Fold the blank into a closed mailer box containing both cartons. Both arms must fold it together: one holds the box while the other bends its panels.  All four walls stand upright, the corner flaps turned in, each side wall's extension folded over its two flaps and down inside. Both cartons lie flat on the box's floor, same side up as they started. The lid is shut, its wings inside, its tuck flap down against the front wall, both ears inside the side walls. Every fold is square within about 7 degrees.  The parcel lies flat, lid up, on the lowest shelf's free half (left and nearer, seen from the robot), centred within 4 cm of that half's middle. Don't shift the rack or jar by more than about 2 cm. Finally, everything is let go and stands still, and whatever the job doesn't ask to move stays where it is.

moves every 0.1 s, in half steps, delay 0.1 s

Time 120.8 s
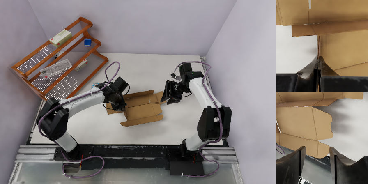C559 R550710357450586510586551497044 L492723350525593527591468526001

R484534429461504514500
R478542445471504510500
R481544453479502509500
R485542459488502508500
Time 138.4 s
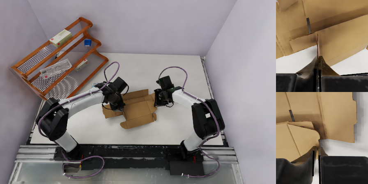C559 R541737367470589535595526517006 L491724349523594525592470525001

R524468587503488498500 L496502515503492501500
R502478575485482496500 L484504527506484506500
R494490559471480493500 L483504525506484506500
R488498544460478490500 L484504523504486507500
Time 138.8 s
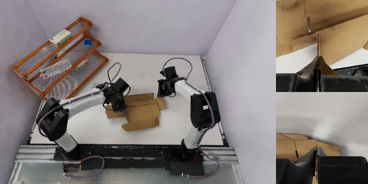C559 R545733383469588536595526517005 L494723347528593522592467520001

R488502532455478489500 L484504520504486507500
R491502523452480489500 L488504515503490505500
R492500517449480488500 L493504507502494503500
R493498512446480488500 L495504503
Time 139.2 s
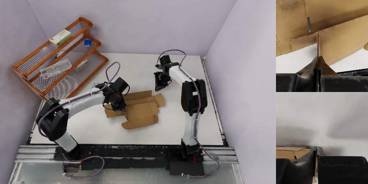C559 R542735394471594517595526519005 L492723349525593525592468524001

R494496509445480489500
R485500481456484491500
R475504452465488494500
R466504431472490494500
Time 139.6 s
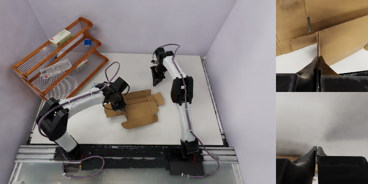C559 R540738403475597499595525519005 L492723350524593526592469525001

R454500452484492498500
R457502457490492499500
R470504455493494500500
R489502454494498499500 L501502497
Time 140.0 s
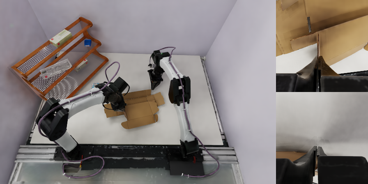C559 R537740396476597490595525520005 L492723350525593527592469525001

R495482467 L501502497
R500500500500500500500 L501502497
R500500500 L501502497
R499502517 L501502497
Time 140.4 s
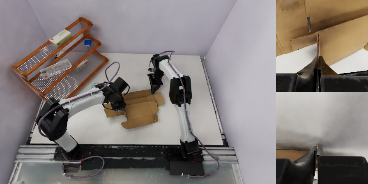C559 R537742392477596486595526519004 L492723350525593527592469525001

L501502497
hold
hold
hold
hold
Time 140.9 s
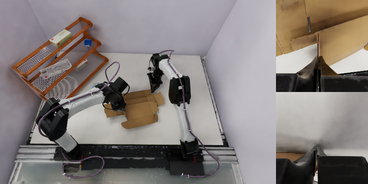C559 R537742393476596487595526519004 L492723350525593527592469525001

hold
hold
hold
hold
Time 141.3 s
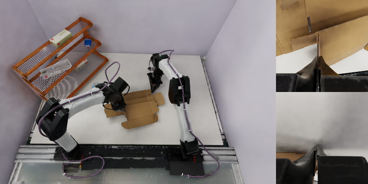C559 R537742393477596486595526519004 L492723350524593526592469525001

R512482504
R525466509
R528450510516494506500
R529440505529490512500
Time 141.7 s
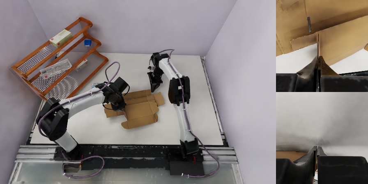C559 R537741395476596487595526519004 L492723350524593526592469525001

R523424495539488520500
R508388512555486526500
R489366524559496531500
R483364518552504531500
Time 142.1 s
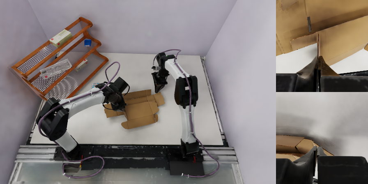C559 R542733390472596495593528523004 L492723350525593526592469525001

R479406509528520520506
R477444501508534512506
R476474499494546506509
R475486495488552503505
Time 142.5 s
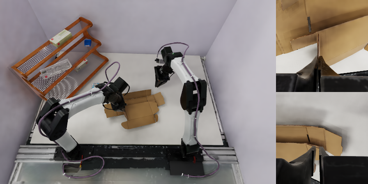C559 R541720391465593509593532519010 L492723350525593526592469525001

R477488494487556499508
R475488491485558496506
R472488487485556496509
R473488484482556495506
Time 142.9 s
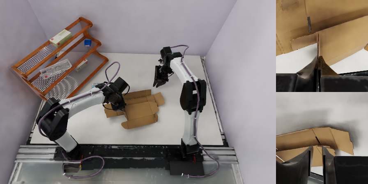C559 R539720391469594510594532492019 L492723350525593526592469525001

R475488483482558495509
R477486484481558493506
R478486486481558493509
R477486487481558493505
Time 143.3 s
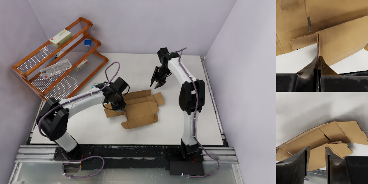C559 R536720389474596507590527465029 L492723350525593526592469525001

R476486489484558494508
R476488489483558492505
R475490488481558493509
R475490488481558493506
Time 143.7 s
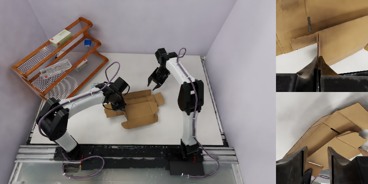C559 R533718387478598504578520441038 L492723350525593526592469525001

R478494488481558493509
R478496486478558493505
R478496486478556493509
R477494487478556493506
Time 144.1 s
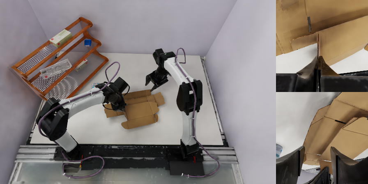C559 R530718385481598499560511421048 L492723350525593526592469525001

R473496484480552492508
R468496485483550492500
R463498484488536493500
R460498486492522496500
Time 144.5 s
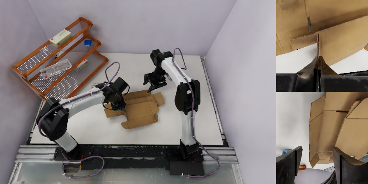C559 R526718384483598495540502408056 L492723350525593526592469525001

R463498488497512495500
R468498492498508497500
R475498491
R477498491
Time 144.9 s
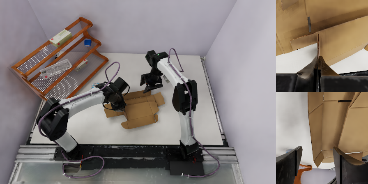C559 R521718383484598493534499406056 L492723350524593526592469525001

R477498491
R477498491
R476498492
R484498494
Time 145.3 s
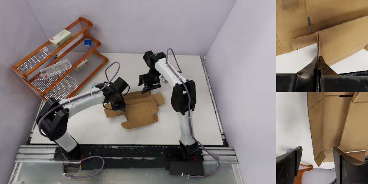C559 R518718382484598493533498406056 L492723350524593526592469525001

R489498495
R494496494
R495496496
R495496496
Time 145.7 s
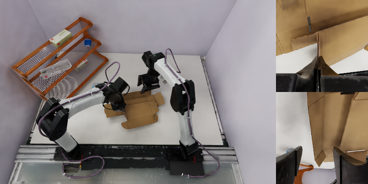C559 R517718382484598493532498405056 L492723350524593526592469525001

R497496495
R497498495
R497498495
hold
hold
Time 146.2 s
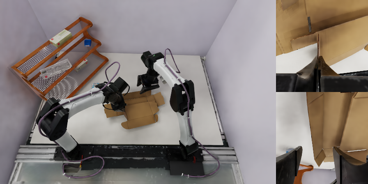C559 R516718382485599493532498405056 L492723350524593526592469525001

hold
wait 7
R502504499497500514500
R502510499493500529500
R501516497490500543500
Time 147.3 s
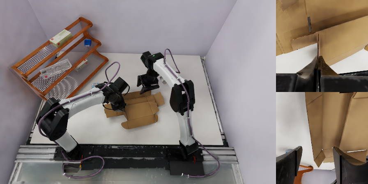C559 R516719381484598491532497405056 L492723350524593526592469525001

R496510508492500553500
R491502516495500561494
R484496515497498564494
R478504510502496549495
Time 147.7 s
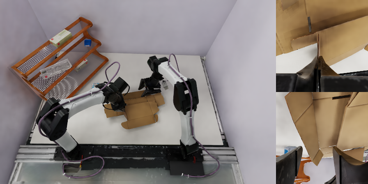C559 R518725379467593483530493405053 L492723350524593526592469525001

R476512507505494537500
R476508507508494523500
R480512506509496518500
R483514507507496514500
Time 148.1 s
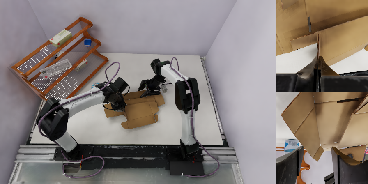C559 R517728380455587482530496405051 L492723350524593526592469525001

R488518503505496511500
R487514506505496511500
R488514503504496509500
R490512499502496511500
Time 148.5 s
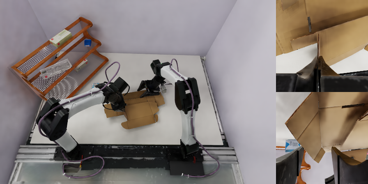C559 R516729380453587483530498405051 L492723350524593526592469525001

R490510499501496509500
R491508497501496509495
R491508494501496509495
R493508493501496509491
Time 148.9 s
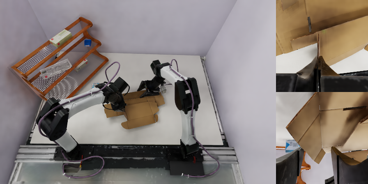C559 R516730380453587484530499405048 L492723350524593526592469525001

R493506490500498507494
R494500494502498506486
R495498496502498506489
R495494496502498506482
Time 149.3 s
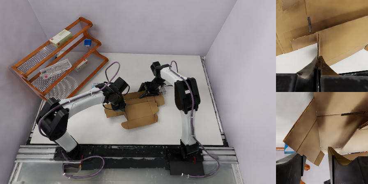C559 R516732379452586483530498405035 L492723350524593526592469525001

R495492496502498506489
R495494496502498506486
R495494496502498506493
R495494496503498505490
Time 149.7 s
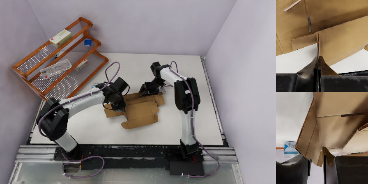C559 R516733379451586483530498405017 L492723350525593526592469525001

R494494499503498505494
R496494501504498502487
R497494502504498502492
R498494501
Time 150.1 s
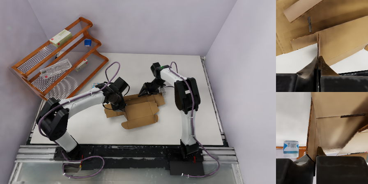C559 R516733378450585483531499405003 L492723350524593526592469525001

R498494501
R497494502
R497494502
R497494502
R497494502
R498494501
R498496501
R498496501
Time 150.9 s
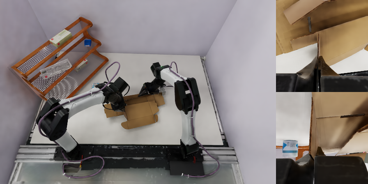C559 R516733378450585483531500405002 L492723350524593526592469525001

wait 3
R499500503499500498500 L503498501
R501502504499502496500 L504496499497500499500
R500504507501502494500 L504494499496502498500
R501506509502504492500 L507492500495502496500
R502506511501504490500 L508490497493502497500
R503508512501506487500 L511488498492502496500
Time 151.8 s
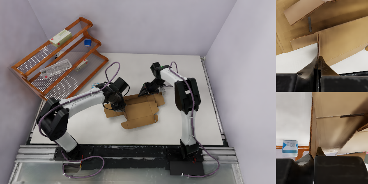C559 R516733378451585484532500405002 L491724350524594526592470525001

R506508516501506487500 L514486496491504494500
R507508517503508486500 L516484494493504493500
R508510519502508484500 L517484493492506491500
R510512519502508484500 L518484491491506489500
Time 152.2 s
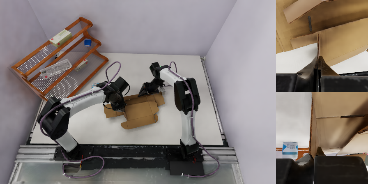C559 R515733378453587484531499405002 L491724350523594524592471526001

R510512519503510483500 L517486489489506491500
R512514521503510483500 L517486486489508491500
R510516522501510483500 L518488483489508491500
R511516524502510484500 L518490483489508491500
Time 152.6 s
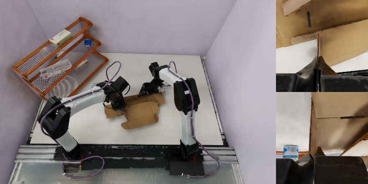C559 R516734379456589485530499405002 L492724349523595522592471526001

R511516524502510484500 L516492485488510489500
R513520523501510483500 L517492482488510489500
R512522521501510483500 L515496483488510489500
R511524524501512483500 L514498481489510491500
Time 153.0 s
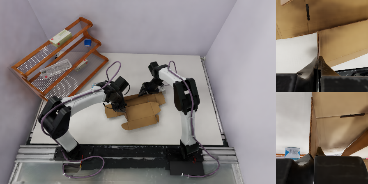C559 R516734380459590487529499404002 L492724348525595520592470526001

R512526521498512482500 L514500481487512492500
R512528521498512482500 L513504480487512492500
R510526519497510485500 L511502481490510492500
R509526518497508488500 L512500482490510492500
